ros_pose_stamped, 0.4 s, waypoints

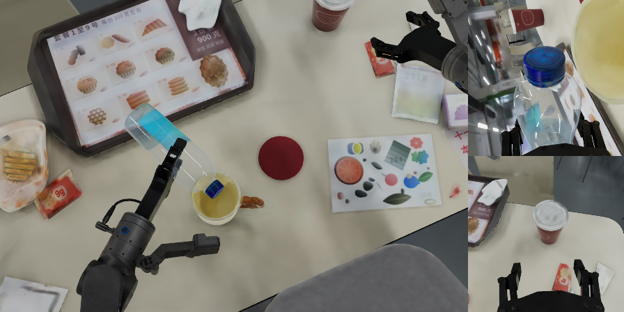R 464 -330 215, 78 21 -58, 27 -96 2, 72. L 407 90 149, 68 -68 -27, -14 24 -96, 65. Camera 131 93 1134, 24 -9 -97, -36 -93 0
right_pose: {position: {x: 0.4643, y: -0.3298, z: 0.2147}, orientation: {x: -0.881, y: -0.127, z: -0.453, w: 0.053}}
right_gripper: {position: 0.0724}
left_pose: {position: {x: 0.4075, y: 0.0903, z: 0.1490}, orientation: {x: -0.281, y: 0.746, z: -0.549, w: 0.252}}
left_gripper: {position: 0.0650}

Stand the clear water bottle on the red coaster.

left_pose: {position: {x: 0.4159, y: 0.0218, z: 0.1774}, orientation: {x: -0.370, y: 0.766, z: -0.524, w: 0.042}}
left_gripper: {position: 0.0248}
